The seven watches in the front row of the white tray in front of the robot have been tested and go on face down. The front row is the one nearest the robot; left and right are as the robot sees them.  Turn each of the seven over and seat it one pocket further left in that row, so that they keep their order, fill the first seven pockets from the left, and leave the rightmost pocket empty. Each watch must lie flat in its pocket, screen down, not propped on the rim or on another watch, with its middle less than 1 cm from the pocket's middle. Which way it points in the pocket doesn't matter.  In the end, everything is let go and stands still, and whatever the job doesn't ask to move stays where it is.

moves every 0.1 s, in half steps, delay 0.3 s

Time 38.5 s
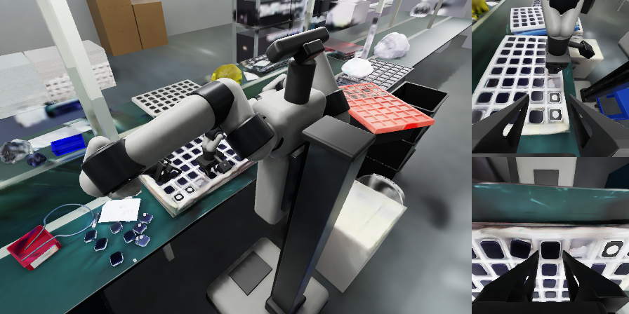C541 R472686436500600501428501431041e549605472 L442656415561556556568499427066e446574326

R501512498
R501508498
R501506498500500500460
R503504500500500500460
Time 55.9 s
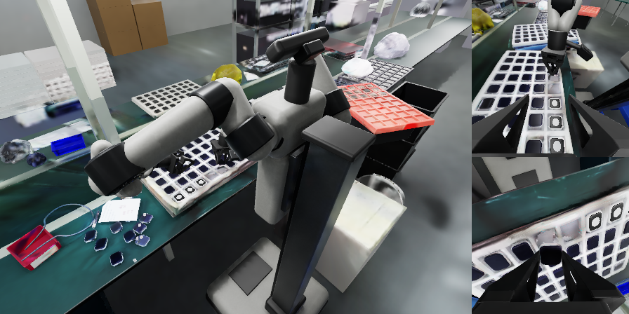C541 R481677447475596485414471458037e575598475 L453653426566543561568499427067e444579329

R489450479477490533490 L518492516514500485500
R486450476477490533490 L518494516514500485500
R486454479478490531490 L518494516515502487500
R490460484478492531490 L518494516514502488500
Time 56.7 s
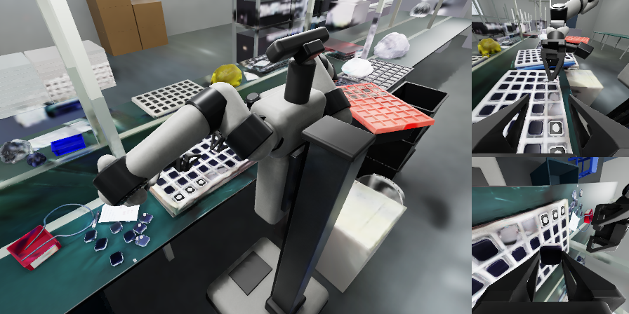C541 R475659444440565454444424466037e583595474 L460650432572517567568500427067e443590332

R491482493478494528490 L519498515510500490500
R490482490478492528490 L516498515509500492500
R491484493479492530490 L513496515507500495500
R492486491478494531490 L513496515505500497500
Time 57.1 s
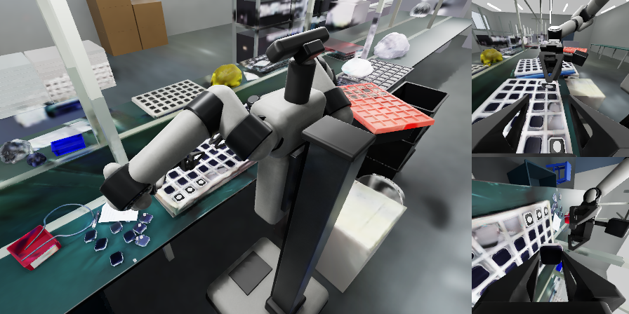C541 R473654444430544444463410476037e583601473 L463650436573505568568499427067e442596334

R493490489479494527490 L515498517
R495494491481494521490 L518500516
R495492493488496516490e501562476 L515500514
R497494495491498511490e507562472 L511502511
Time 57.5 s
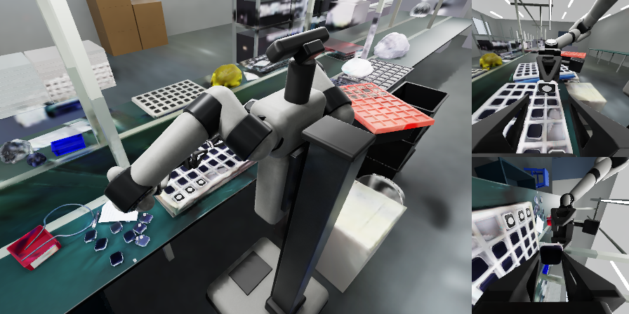C541 R471651444426520436484402488037e581610471 L466649438574500568568499426067e443599336

R502498481491496508490 L511500511
R501490470493492509490 L511500511
R497484485494494511490 L511500511
R498484493497496508490e501540476 L508500506
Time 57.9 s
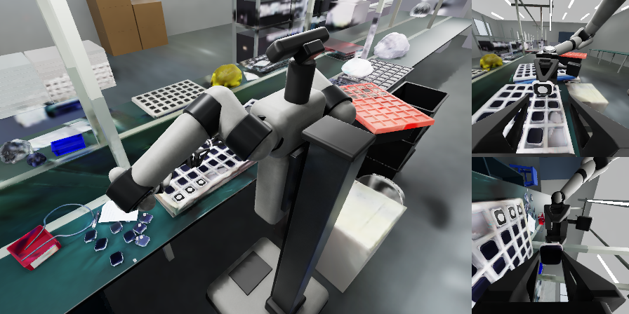C541 R470652445425510435491401495037e580619468 L467650440573501568568500427067e443600337

R498492496496498505490e503548470 L508500506
R502498481495498503490 L509502507
R499488472494494508490 L511502509
R499484482499494507490e495524483 L508500506
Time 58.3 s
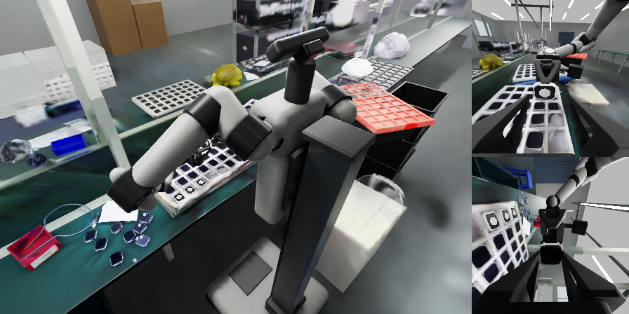C541 R470651446425505434496400496037e579625465 L468650442573501568568500427067e443601337

R497482488499496507490e497520488 L506500502
R498488486 L503500502
R500486480 L503500502
R501486486
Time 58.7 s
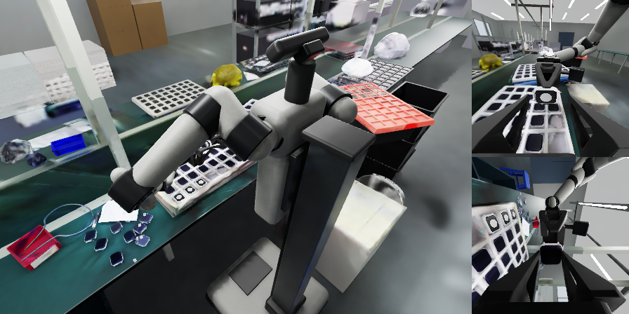C541 R469651445425502434499400499037e579629462 L469650443573500568568500427067e443601338

R500488490
R499494494
R501494496
hold
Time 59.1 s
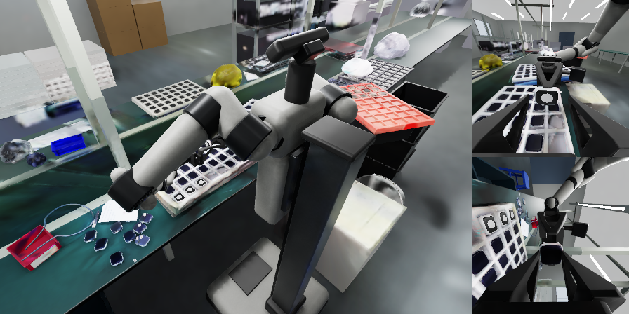C541 R469650443426501433500400499037e579630461 L470650443573501568568500427067e443601338

hold
hold
hold
L505498504500500500493
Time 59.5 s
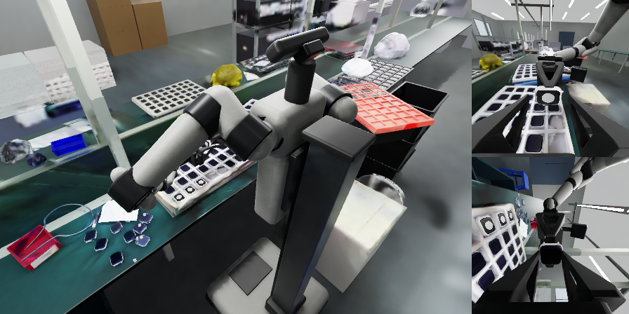C541 R469649442426500432500400499037e579630461 L470650443573501568568500427067e442601338

L507496508500500500493
L507494508501500498488
Re497532475 L503496505501500498492
Re497540468 L502498501500500500460
R499500494 L500500500500500500460
R498500496498500499514 L501500498500502500460
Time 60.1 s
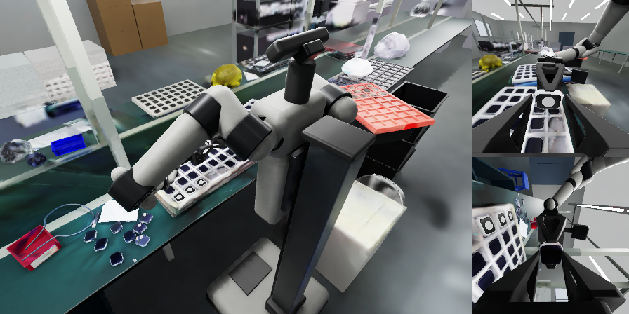C541 R470650443427502432500400498037e579631461 L471649444573500568568500427052e442601338

R500498497498498499514e492532471 L503496500503502500460
R501500498500498500513e490540464 L502496501503502500460
R501504506
R513506510 L497500495
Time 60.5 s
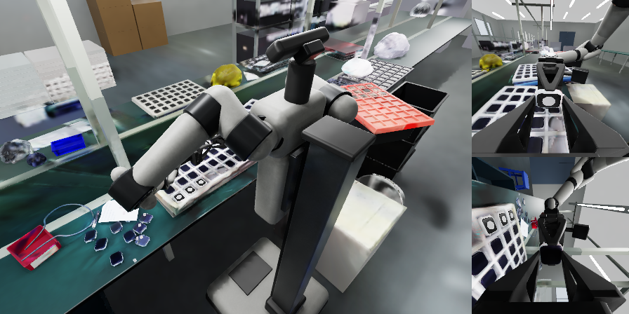C541 R469649442427501431500400500047e579635457 L471649444573501569569500427043e442601338

R520502520 L493500492
R536504536511500489500e521496499 L490502490487500513490
R547504544518500481500e537476514 L489504489476498524490
R550510547524500476500 L483504489473498532490
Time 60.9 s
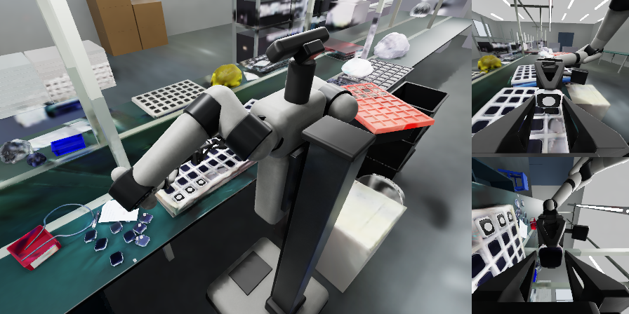C541 R470650443427501432500400499049e580636456 L472649444574500568568500426043e442599338

R550516544524500476500 L482506494474498533490
R545512546526500477500 L486514492474498530490
R544514544526502477500 L491514493474498530490
R542516540527500475500 L492516491473498532490
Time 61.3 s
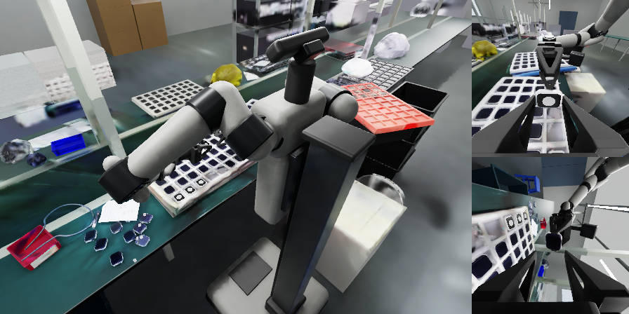C541 R480651450429519432485402488049e587629460 L470651442571527565567499426043e442590336

R542518538527500475500 L493516492475498532490
R539516535526500477500 L494518495475498532490
R537520531524498478500 L497522495474498530490
R535520530526498477500 L500522497475500532490
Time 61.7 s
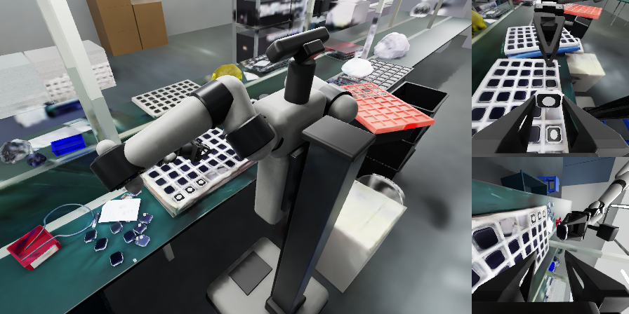C541 R489654458434542438469409472049e593617465 L470655440563553557567499426043e442582336

R532520525526498477500 L504522501475502532490
R530520521526498477500 L504522501475500532490
R528524519524498478500 L504522501477500530490
R525522517523498477500 L506524502477502530490
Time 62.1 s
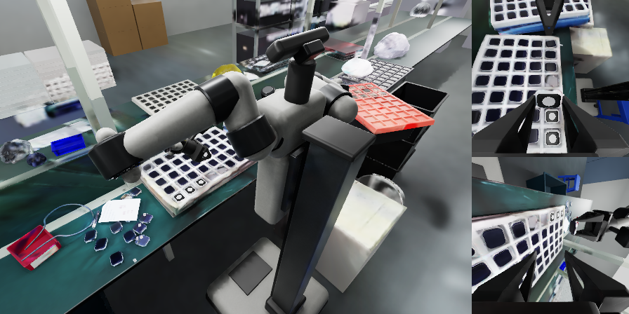C541 R496659463442561446455421459049e597607468 L469661437548576543568498427043e441578340

R522522517524498476500 L505526504477502530490
R517518514526498477500 L506524505477502530490
R515516514524498478500 L505526504474500530490
R514516511523496477500 L505526504477500530490
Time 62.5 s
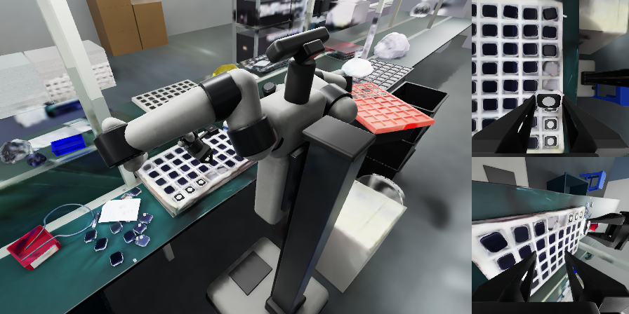C541 R501664466454578457442437448049e598600470 L470667436531591526568498427043e440579350

R511516511524496478500 L505526504479502527490
R505512509524496478500 L506526502481502521490
R505512507524496478500 L502526504486500517490
R499508507523496480500e483502505 L501524506492500514490
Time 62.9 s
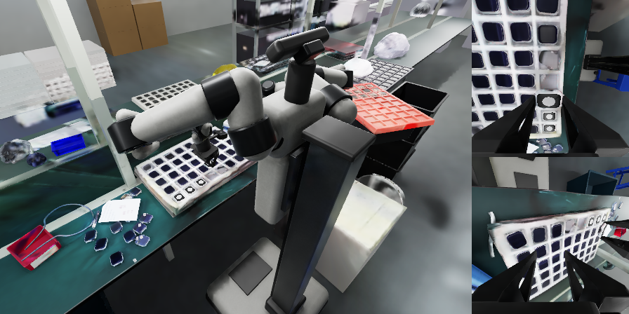C541 R506669468469590471433457439049e597596470 L472672435511599508568498427043e440583364

R498506506523496480500e482504506 L502526501491500511490
R493498512516498490500 L501518498495500506490
R491496511513498493500 L500516500
R496502505514496488500 L496518499
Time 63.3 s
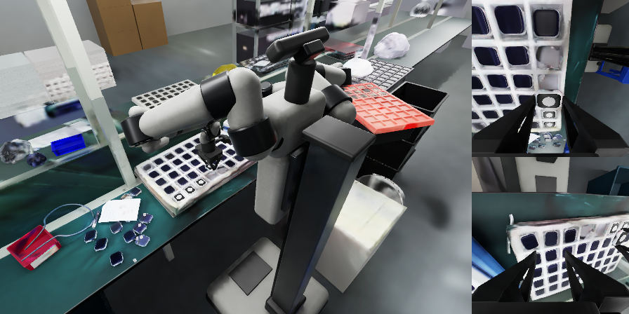C541 R509673468486598484428479434049e595595471 L472677436501600500568499427043e442586373

R494502501513494490500 L496520499
R488496503508496496500 L500512500
R489496504508496496500 L500510503
R492498504509496495500 L500512503
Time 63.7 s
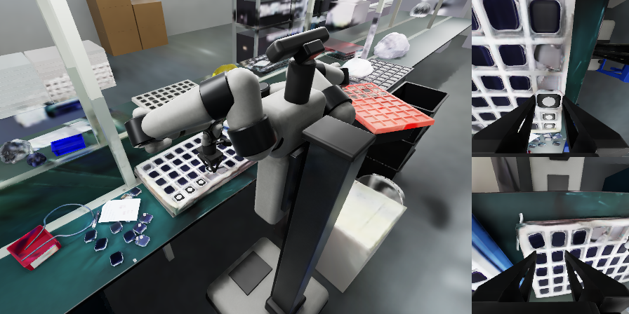C541 R509674469493599492427490433049e594596472 L472680436500600499568499427043e442588374

R492500504509496495500 L499514502e502498507
R491498505508498496500 L498512499e501496506
R491498505508498496500e486502505 L498506499
R491498505508496496500e486502505 L496504505
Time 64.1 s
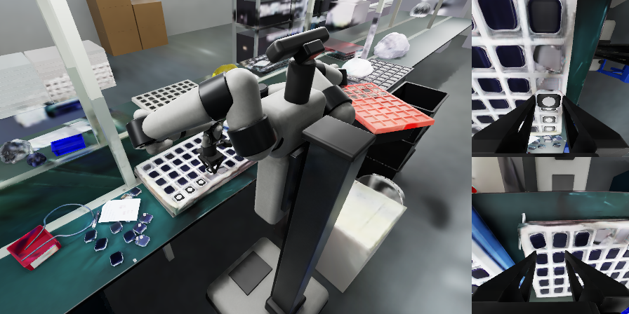C541 R510675469497600496426496433049e592596472 L472682436500600500568500426043e442589375

R489494511507496498500 L498504503
R491496518 L499504502
R493500515
R495500513
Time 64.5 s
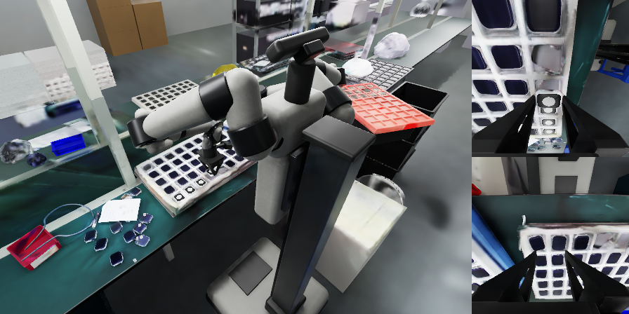C541 R509674468500600499427499432049e591596472 L472683436500600499568499426043e443589375

R496500512
R499502512
R502504507
R502504507
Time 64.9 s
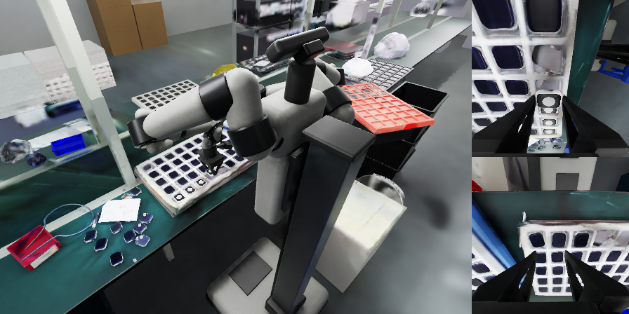C541 R508673469499600501427500431049e590597473 L472683436500600500568500426043e443589376

R502504507
hold
hold
hold
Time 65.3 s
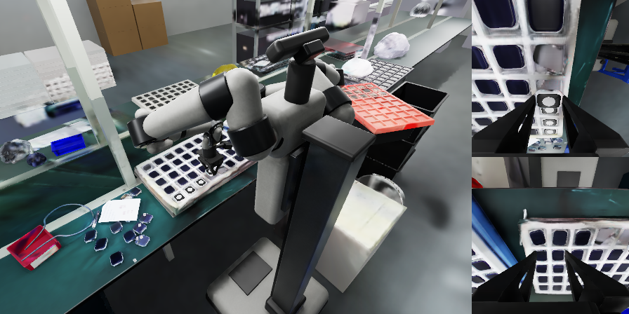C541 R508674470500600501427501431049e590597473 L472683436500600500568500426043e443590376

hold
L503506500500498500490
L504510501500496500490
L504514501
L499516502
L495514503
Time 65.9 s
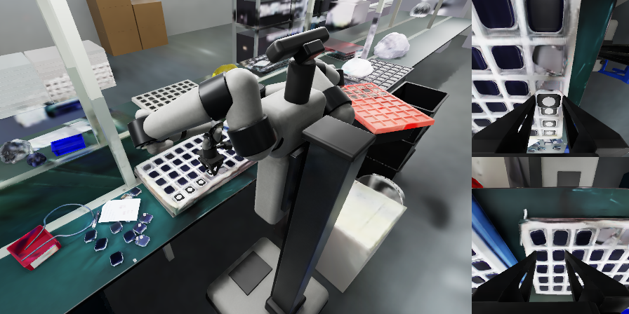C541 R508674470500600501427501431049e590597473 L473684436500600500568500427043e443591376

L498512503
L498508506
L498506506
L498506506502500501514
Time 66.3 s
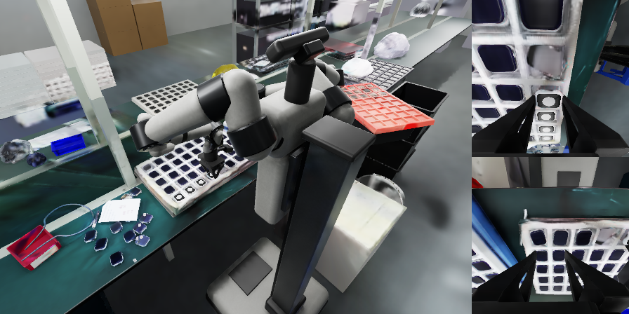C541 R508674470500600501427501431049e590597473 L473687435500600499569499428043e443593376

Re498488503 L498504506
Re498486503 L497500508
R497496500 L502498501501502498494
R498496503 L503484500500502497491
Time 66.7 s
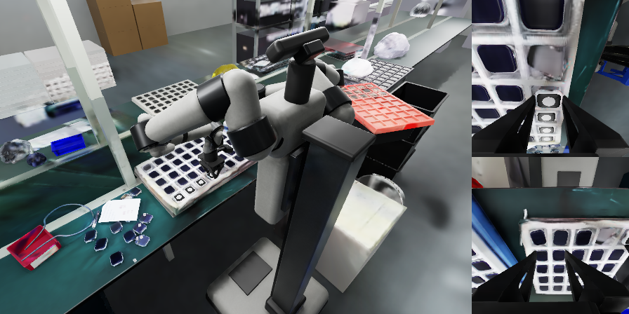C541 R509675470501600501427501431049e590597473 L472687436500600499570500428053e443593376

L502470501501500498494
L490452500511500489500
L485444496521500476500e479440423
R477498477500500500492 L463444489525496474500
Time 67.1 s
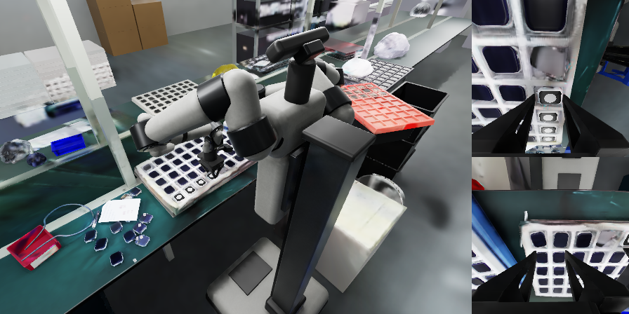C541 R508674469500600501428501431049e590596473 L473686436500600500569500427046e442591373

R456498456498500499492 L461446485525496474500
R463496463499500502495 L473466486514498485500
R463500466e472514503 L467468490515500487521
R459506458e464518504 L472458493524502476521
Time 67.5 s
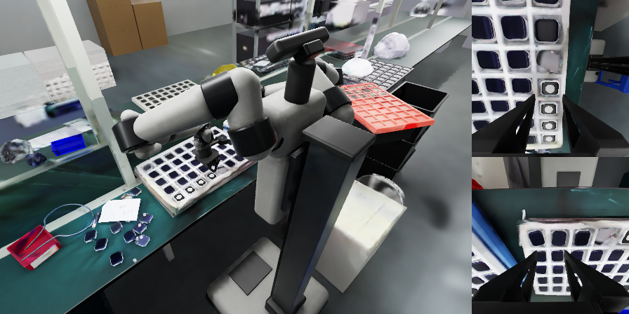C541 R504674466501600501427501432041e588598473 L471676435521596518569499427046e440582360

R452512457 L452456483525498474512
R458518472 L453464479524498473500
R476530482 L462470478524500473500
R488532486e478512498 L466474481521498476500
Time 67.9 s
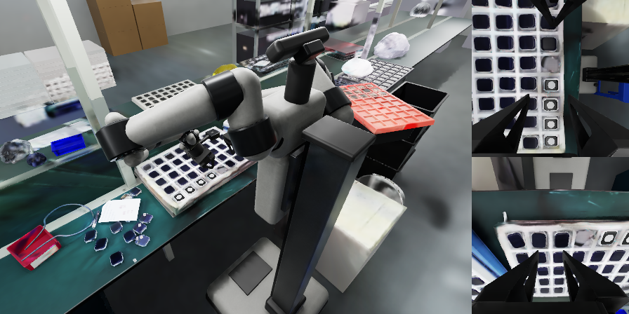C541 R496675458499600500427499432041e581603474 L467667434536587533568500427066e441576346

R500528490e486498502 L478484486511498483500
R498518499 L484486488511500483500
R494510508 L486482492516502482500
R500514503 L483486489514500483500
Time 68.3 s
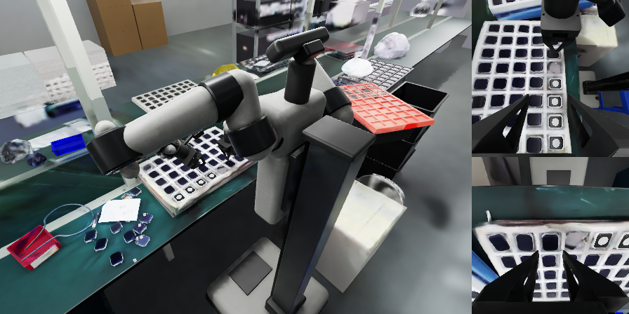C541 R493681454501600500427500431041e577607473 L460662432549574546569500427067e443574336

R502512501 L490494490507500488500
R501512498 L495492493506502492500
R502514497 L495488496506502492500
R504514498e494494501 L491488495506500492500
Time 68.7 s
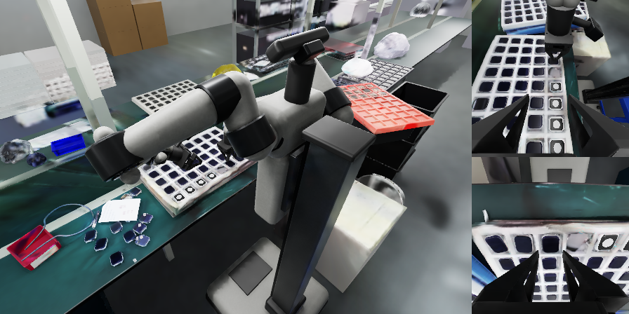C541 R492682456499600502427501432041e576607473 L459659431557563553569500427067e443575334

R504514498e493494502 L494488495506502492500
R502508504 L497492495504502495500
R498504506 L497496498
R498506503
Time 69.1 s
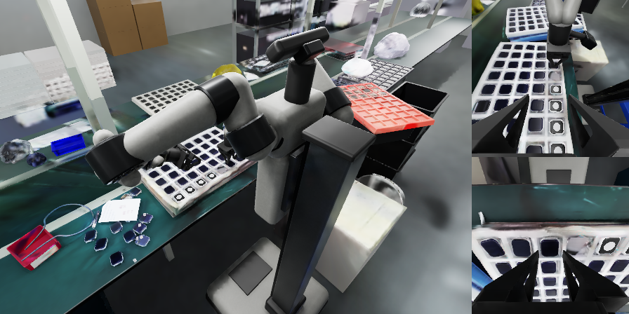C541 R493685454500600500427500431041e575608473 L458657431560557556568500427067e443576333

R500506503
R502506501 L497498498
R502504501
R502504501
